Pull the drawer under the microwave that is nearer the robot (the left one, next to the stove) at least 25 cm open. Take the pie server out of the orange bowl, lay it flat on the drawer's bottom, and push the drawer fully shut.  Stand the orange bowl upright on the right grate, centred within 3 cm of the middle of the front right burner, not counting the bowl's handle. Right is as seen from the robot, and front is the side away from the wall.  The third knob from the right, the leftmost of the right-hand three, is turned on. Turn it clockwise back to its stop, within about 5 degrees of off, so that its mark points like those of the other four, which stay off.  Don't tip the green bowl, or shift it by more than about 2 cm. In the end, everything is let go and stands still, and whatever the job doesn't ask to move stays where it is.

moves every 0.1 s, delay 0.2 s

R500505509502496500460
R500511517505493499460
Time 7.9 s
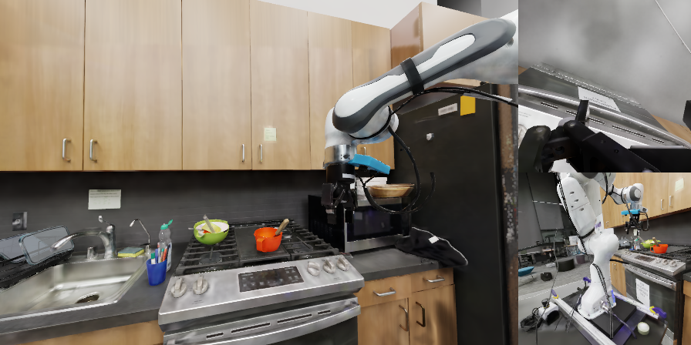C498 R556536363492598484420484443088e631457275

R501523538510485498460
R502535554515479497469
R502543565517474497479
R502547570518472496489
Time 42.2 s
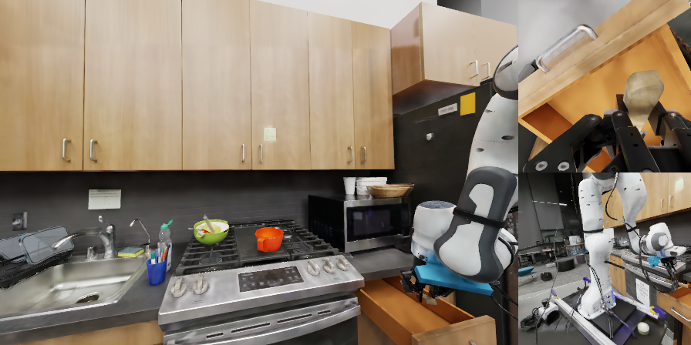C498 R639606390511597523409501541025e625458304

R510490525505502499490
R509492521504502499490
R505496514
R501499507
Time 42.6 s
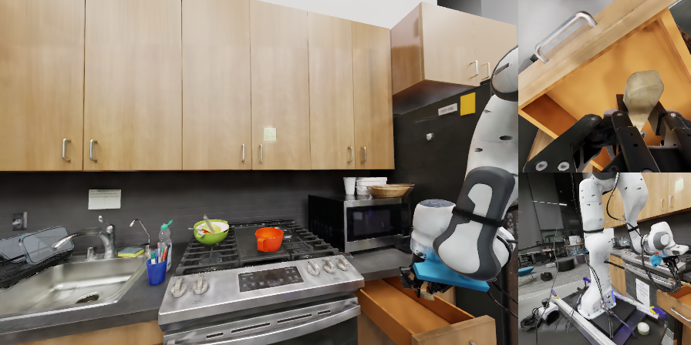C498 R641604394512596527409500542025e625459305

R499501502
R498501500
hold
hold
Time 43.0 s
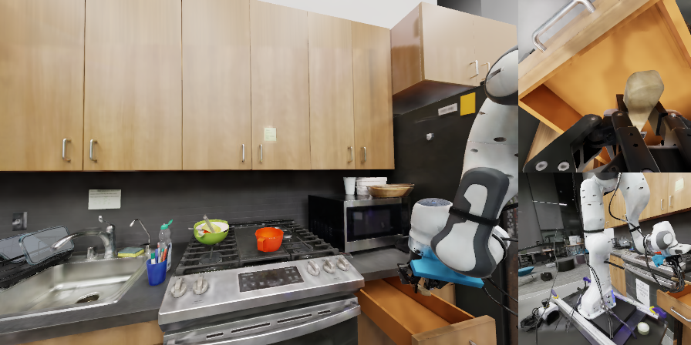C498 R641604397513595527410500543025e625459307

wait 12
R500507499
R500516499
R501535500
R504553502
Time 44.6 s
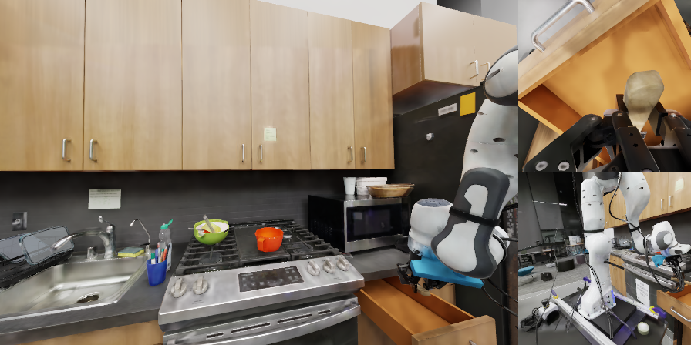C498 R641604397513595528410500543025e625460308

R506564508
R508570515
R509565526498500497490
R510560533498499496490
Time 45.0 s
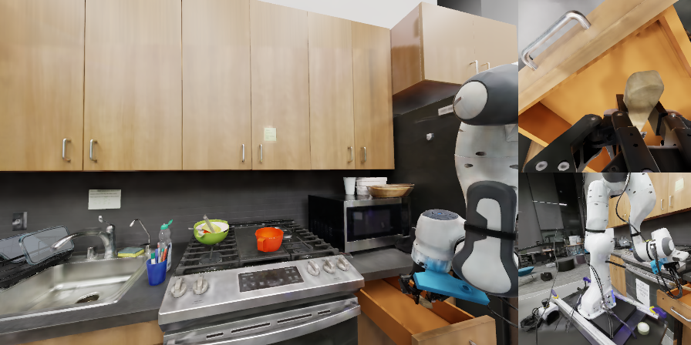C498 R640616395510595529410496544025e621466322

R512553537499500496490
R510549539
R508544530
R507541522
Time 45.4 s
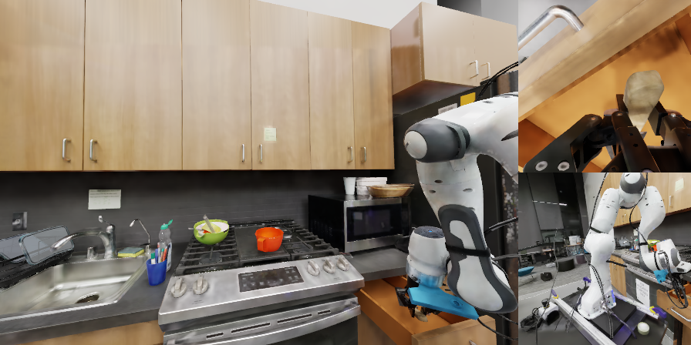C498 R641629401512596527410499543025e614477339

R505538513
R504535508
R503529506e492528520
R503523505e494522515
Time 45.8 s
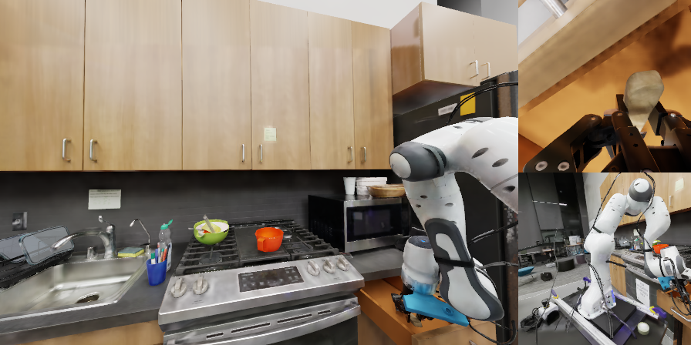C498 R642638406512596527410499543025e612486348

R503517504
R504512502
R506510502
R506510502
